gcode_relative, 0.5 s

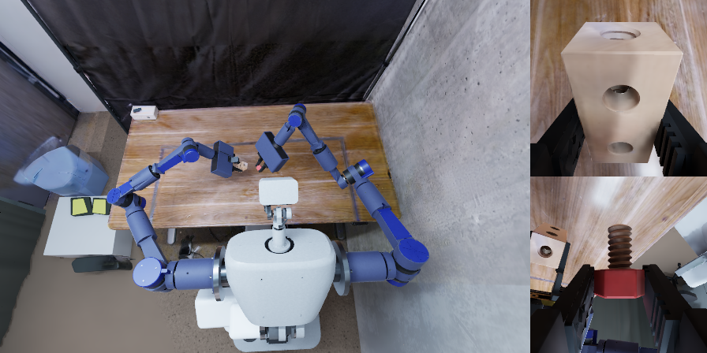R 428 56 239, -25 49 -84, -89 -45 0, 24. L 472 153 157, -3 -64 -77, -100 5 -1, 29. Camera -22 38 1186, 39 0 -92, -4 -100 -1

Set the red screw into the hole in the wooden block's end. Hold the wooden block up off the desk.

T1 G91 G1 X8.4 Y7.8 Z2.1 A8.9 B4.9 C5.6 S8.5
T2 G91 G1 X-10.0 Y-26.9 Z-1.1 A-11.7 B0.6 C-0.3 S14.9
